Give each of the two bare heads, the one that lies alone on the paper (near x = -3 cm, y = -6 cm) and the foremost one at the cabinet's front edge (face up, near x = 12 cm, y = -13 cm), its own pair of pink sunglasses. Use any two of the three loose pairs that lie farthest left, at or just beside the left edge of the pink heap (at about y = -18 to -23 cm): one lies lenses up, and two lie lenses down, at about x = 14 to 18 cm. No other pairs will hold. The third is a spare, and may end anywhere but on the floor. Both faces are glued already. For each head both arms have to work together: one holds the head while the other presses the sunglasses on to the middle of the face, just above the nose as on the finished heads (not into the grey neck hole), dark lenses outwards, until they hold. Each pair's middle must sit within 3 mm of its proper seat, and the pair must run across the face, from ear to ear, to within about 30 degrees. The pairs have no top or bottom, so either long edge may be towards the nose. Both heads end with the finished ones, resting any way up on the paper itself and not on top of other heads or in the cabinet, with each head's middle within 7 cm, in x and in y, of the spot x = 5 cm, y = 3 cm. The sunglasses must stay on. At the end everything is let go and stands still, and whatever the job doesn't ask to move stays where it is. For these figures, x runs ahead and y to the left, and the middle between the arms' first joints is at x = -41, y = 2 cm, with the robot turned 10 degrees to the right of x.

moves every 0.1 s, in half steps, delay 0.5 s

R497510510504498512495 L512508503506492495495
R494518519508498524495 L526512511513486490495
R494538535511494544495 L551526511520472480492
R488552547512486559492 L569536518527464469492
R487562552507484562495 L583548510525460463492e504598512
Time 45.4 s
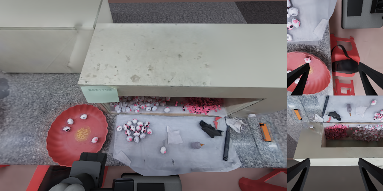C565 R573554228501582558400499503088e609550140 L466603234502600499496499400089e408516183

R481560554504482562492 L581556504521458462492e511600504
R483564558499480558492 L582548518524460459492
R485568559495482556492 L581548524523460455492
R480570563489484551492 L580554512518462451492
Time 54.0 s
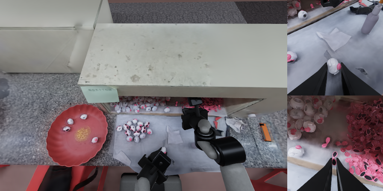C565 R543634295482572567596499526007e566590182 L517635252558553562573501431024e439591155

R481480464502426479500 L494500505503510500500
R481478469502426483500 L494500505
R487484467501426484500 L495500504
R486486465500426487500
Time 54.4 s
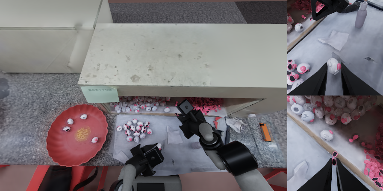C565 R535632286463576552574491566007e582581183 L512632256571552547550510414024e428584164

R481484464501426492500
R479484463500428497500e493488520
R477486460501428502500e483502520
R467488457502428509500
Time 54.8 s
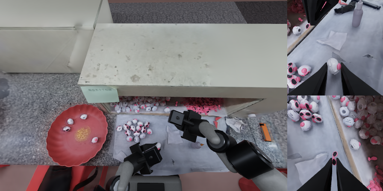C565 R528627278448581529528484595007e593567188 L512631256574551543544511411024e427583165

R467490453500428513500
R468490461501440514500
R471490472502452513500
R476496478501468512500
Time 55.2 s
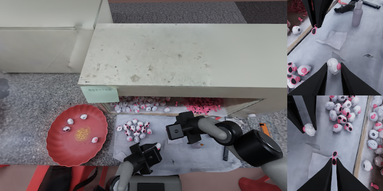C565 R523624270444583499474483595007e594561193 L512632256574551543544511411024e427583165

R482498486500480510500
R490500493500490507500
R492504496e496482515
R496502498e500480513
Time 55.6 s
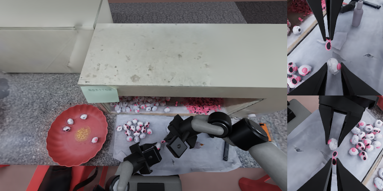C565 R518623260445578472434480573007e588563198 L512632256574551543544511411024e427583165

hold
R503494508
R502496506
R501496504
